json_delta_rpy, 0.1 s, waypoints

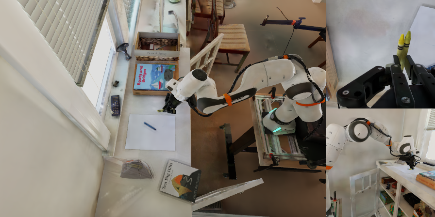R 789 106 62, 43 9 -90, -25 97 -3, 14. Camera 763 595 1024, 4 -46 -89, -100 -9 1

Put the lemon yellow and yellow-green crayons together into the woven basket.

{"arm": {"position": {"x": 8.7, "y": -102.3, "z": 48.9}, "rotation": {"roll": -1.6, "pitch": -0.5, "yaw": -4.1}, "grip": 0.01}}
